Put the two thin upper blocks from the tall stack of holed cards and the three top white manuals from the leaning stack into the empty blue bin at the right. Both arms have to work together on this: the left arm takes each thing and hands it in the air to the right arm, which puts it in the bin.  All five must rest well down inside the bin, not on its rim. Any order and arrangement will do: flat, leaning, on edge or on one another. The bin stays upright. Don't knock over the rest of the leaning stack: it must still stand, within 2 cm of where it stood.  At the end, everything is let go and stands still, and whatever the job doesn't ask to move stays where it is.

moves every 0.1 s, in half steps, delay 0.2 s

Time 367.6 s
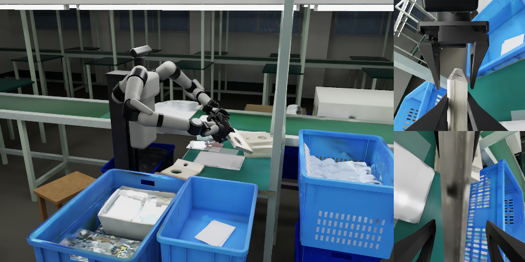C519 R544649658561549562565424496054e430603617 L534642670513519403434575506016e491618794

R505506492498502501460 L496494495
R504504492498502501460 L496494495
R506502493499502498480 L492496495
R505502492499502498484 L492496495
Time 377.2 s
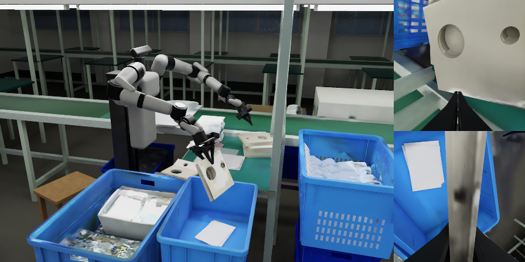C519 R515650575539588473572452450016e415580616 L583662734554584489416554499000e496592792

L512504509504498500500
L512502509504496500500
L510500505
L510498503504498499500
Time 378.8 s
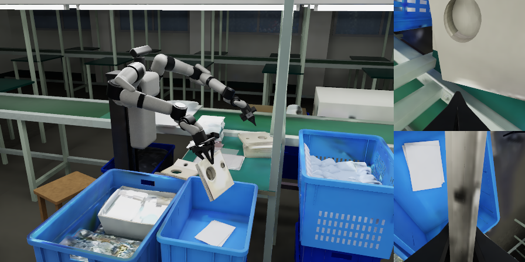C519 R515650575539588473573453450016e415580616 L589665740553585500415553496000e498594787

L502496499
L502496499
hold
hold
hold
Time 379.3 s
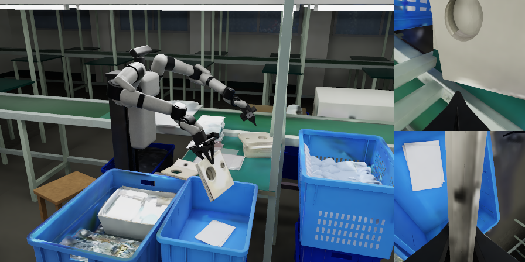C519 R515650575539588473573453450016e415580616 L589665740553585501415553496000e498594787

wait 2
R502512499 L503504509
R504524499 L508510516
R503534497 L508514523503500501500
R504536494 L510516533
R506532493 L509518531
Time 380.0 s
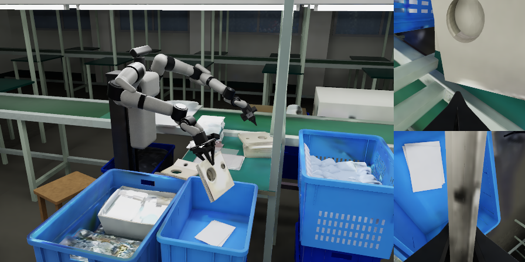C519 R516653575539588473573453450016e416581615 L590665740554584500416554497000e498594787

R509530495 L507520530
R509530495 L507520531500500500500
R507528495 L508514527
R507528495 L506514523
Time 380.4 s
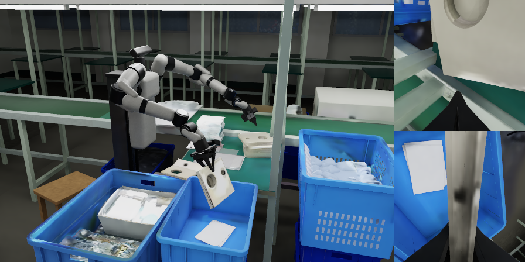C519 R516659574538589473573454450016e418585615 L591667745553585501415553498000e498594787

R509526495 L506516517
R509528495 L505516513
R509530497 L505516513
R509532497 L504516511
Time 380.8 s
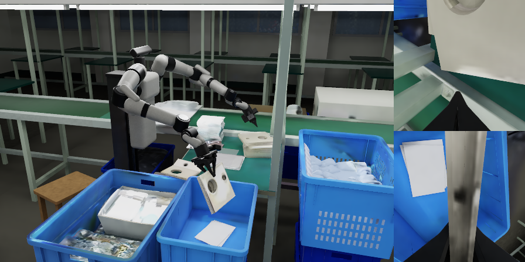C519 R517665573538589473573454450016e420588615 L592670749553585501415553498000e498595788

R509532497 L507514512500500500500
R507530495 L504516511
R507526495 L503514509
R507526495 L502516506
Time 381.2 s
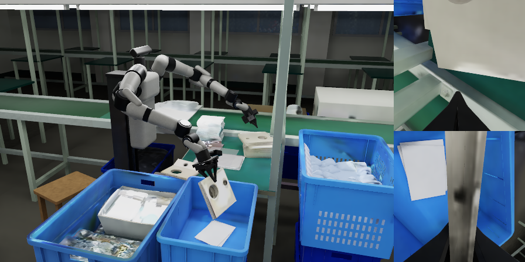C519 R518671572538589473573454450016e422592615 L593672751553585501415553499000e498596789

R509528495 L501518504
R508530497 L499518498
R508532497 L499520496
R508532497 L501518497
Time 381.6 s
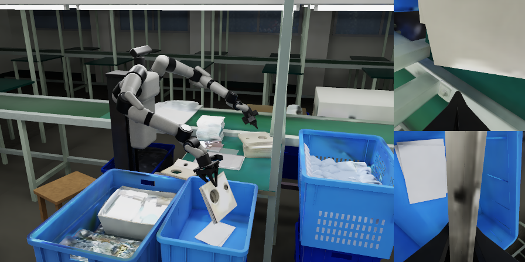C519 R519676571538588473573453450016e424596615 L593674752553585502415553498000e498598788

R507530495 L502518499
R508530497 L500518496
R508528497 L500516496
R508528499 L500512494
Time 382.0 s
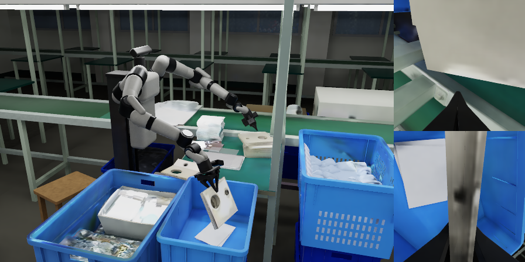C519 R520682571538589473573453450016e427600616 L593677752553585502415553498000e498599788

R508530497 L499508492
R507532495 L498504490
R506534498 L498504488
R506532500 L498506490
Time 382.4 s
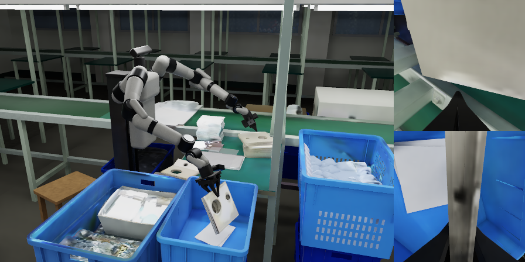C519 R522688570538588473573453450016e430604617 L593679750553585501415553499000e498600787

R508532499 L497506486
R508532497 L495506487
R506522498 L497504492
R503524501 L496504484
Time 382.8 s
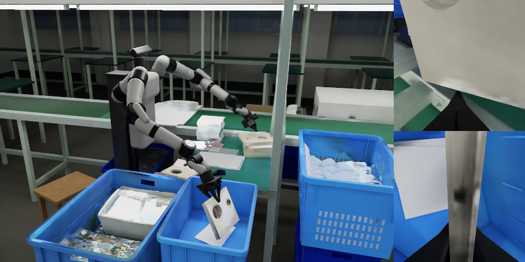C519 R523693569538588473573453450016e432608618 L593679749553585501415553498000e499601786

R504526500 L493504475
R502532499 L492502467
R499528503 L491502469
R495526508503498501523 L489504466
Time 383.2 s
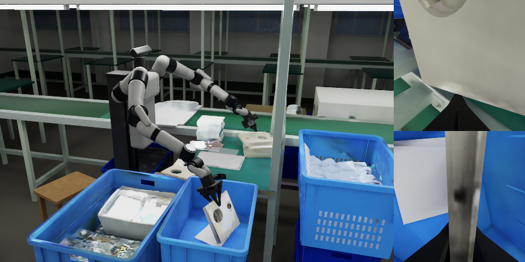C519 R523698568538588473573453450016e434611619 L593679748553585503415553497000e499601785

R491524510503500503523 L487506460
R486526509503500503521 L488506455
R481532513 L487506454496506501500
R484526508503500503500 L488506462496506501500
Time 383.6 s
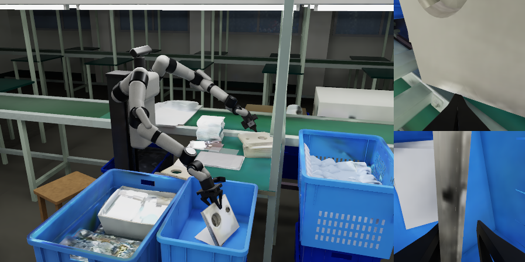C519 R523701570538589474573454450038e435613620 L592679745553584504416554497000e499602784

R483530511504500505518 L487506464
R480534514505500507518 L487508464
R478538516505500507511 L487506458
R476540517505500507500 L485506454
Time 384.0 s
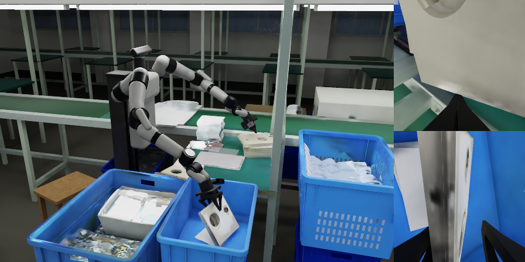C519 R521703570537589474574455449054e435615620 L591679742554584503416554497000e500602783

R480534514504500505500 L488506462
R480534514504500505518 L487508464
R478534515505500507518 L487508464
R476538517505500507510 L484506457
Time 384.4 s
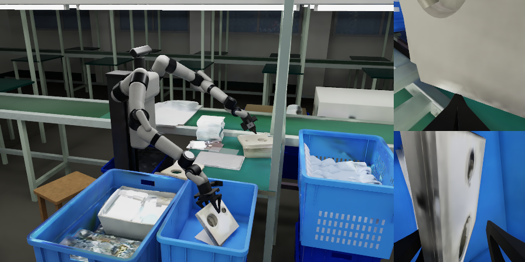C519 R519708572535591476575458449062e435616621 L590679738554584503416554497000e501603781

R476538517505500507500 L485506452
R481530513504500505500 L486506461
R481528513504500505518 L490494474
R483528511504498505518 L493482486
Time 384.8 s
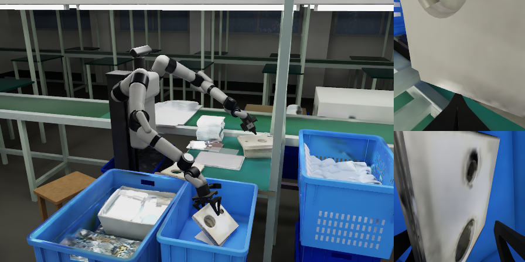C519 R516712574532592477575460448072e435617621 L590678734554584502416554497000e501603780

R481528511504498505511 L495474491
R481528513504500505500 L499468496
R483526513 L499470503
R484528514504500505500 L498474511
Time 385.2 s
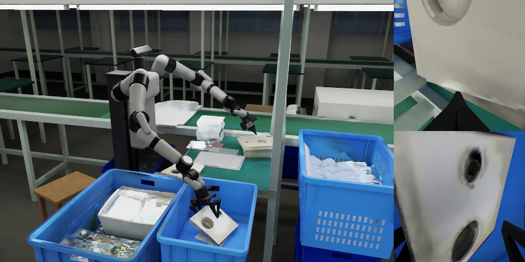C519 R514716575531593479577463448089e435619622 L589674731554584500416554499000e501601780

R485524512 L496482508
R484506510 L494488500500498500514
R486488509 L490492495500500500507
R488476509 L488492491499502498506
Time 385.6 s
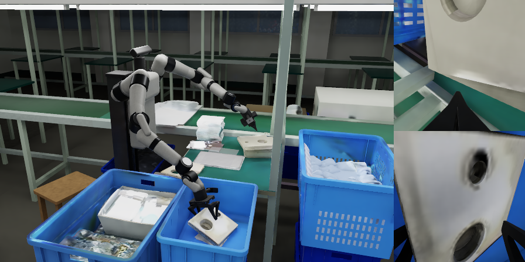C519 R513718576529593480577464447089e434619622 L589669732554584500416554499000e501598781

R489468500 L493488494
R487470500 L494488496499500496500
R487486505 L495492498
R485492506503502501496 L488498490499502496514
